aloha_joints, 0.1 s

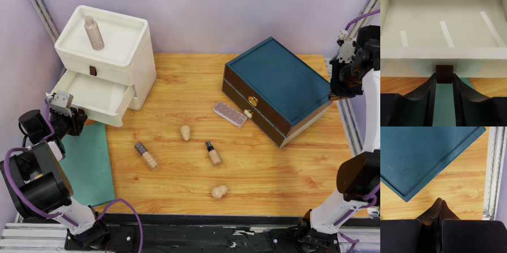R joints -11 97 108 -73 -4 -6, 363 -370 267, 48 -3 -88, -6 -100 0, 0. L joints 33 91 36 29 47 20, 382 411 114, 91 -29 -30, -30 -95 0, 20. Camera -155 30 960, 51 1 -86, 2 -100 0
[0.572, 1.584, 0.629, 0.503, 0.816, 0.342, 0.23, -0.194, 1.697, 1.888, -1.270, -0.068, -0.113, 0.00]

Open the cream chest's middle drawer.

[0.597, 1.546, 0.603, 0.469, 0.828, 0.361, 0.16, -0.194, 1.697, 1.888, -1.270, -0.068, -0.113, 0.00]
